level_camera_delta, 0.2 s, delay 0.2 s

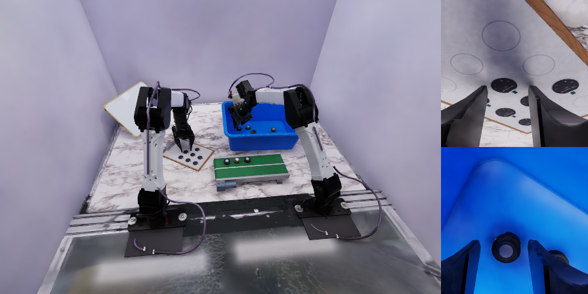R 99 671 906, -33 82 46, 82 1 58, 46. L -164 687 732, 0 100 0, 95 0 32, 40. Camera 710, 0 68 73, 100 0 0

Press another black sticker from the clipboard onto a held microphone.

R505513497498499499501 L499514496498498500501
